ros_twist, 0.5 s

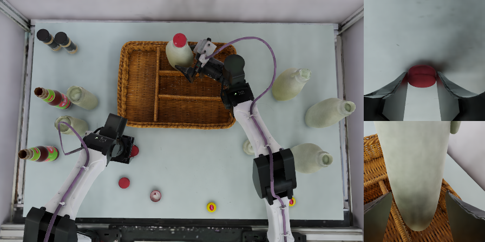R 608 -2 107, 50 85 -14, 86 -50 2, 70. L 303 179 13, -1 0 -100, 98 -19 -1, 37. Camera 302 1 1008, 11 0 -99, 1 -100 0

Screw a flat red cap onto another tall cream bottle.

right_twist: {linear: {x: -0.001, y: -0.002, z: 0.001}, angular: {x: -0.01, y: 0.00, z: 0.00}}
right_gripper: {position: 0.073}
left_twist: {linear: {x: 0.002, y: -0.001, z: 0.004}, angular: {x: 0.00, y: -0.01, z: 0.00}}
left_gripper: {position: 0.027}
